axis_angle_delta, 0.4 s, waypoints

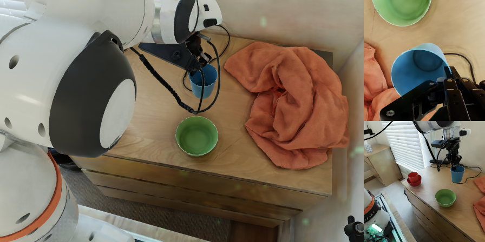R 510 -89 149, -7 -17 -98, 33 92 -19, 3. Camera 2 -202 957, 40 11 -91, 27 -96 0

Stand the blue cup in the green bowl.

position: -12.4 -2.8 -0.3; rotation: 0.06 -0.06 -1.00 15.2; gripper: 0.0
